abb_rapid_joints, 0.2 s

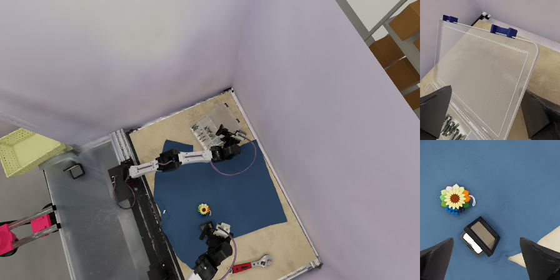R joints 15 85 66 -36 -23 -22, 330 -159 140, 39 51 -77, 73 -68 -9, 89. L joints -13 153 127 -1 -65 0, 634 310 77, 58 79 -21, 67 -60 -43, 88. Camera 385 24 1313, 10 21 -97, 91 -41 0
T_ROB_R: MoveAbsJ [15.1,85.2,65.9,-36.1,-23.1,-22.3], vmax, fine, tool0;
T_ROB_R: g_MoveTo 89.0;
T_ROB_L: MoveAbsJ [-13.2,153.0,126.6,-1.1,-65.0,0.2], vmax, fine, tool0;
T_ROB_L: g_MoveTo 88.1;

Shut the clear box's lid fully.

T_ROB_L: MoveAbsJ [-14.1,146.5,124.9,-13.2,-69.5,-20.3], vmax, fine, tool0;
T_ROB_L: g_MoveTo 89.0;
